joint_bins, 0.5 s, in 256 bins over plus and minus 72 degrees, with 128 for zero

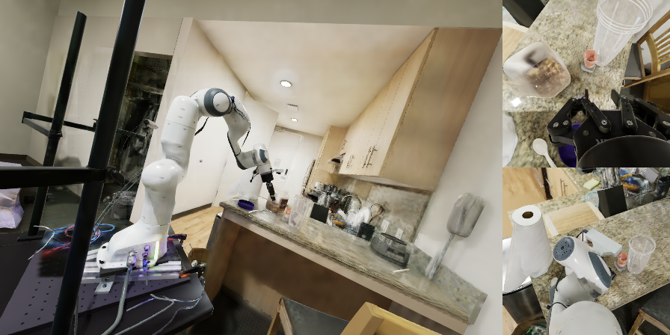R joints -34 0 34 -126 -40 141 -112, 616 -61 120, 37 -41 -84, -67 -74 7, 53. Camera -208 -668 344, 68 73 -8, 71 -63 30

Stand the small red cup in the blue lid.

131 156 126 164 129 102 150 173
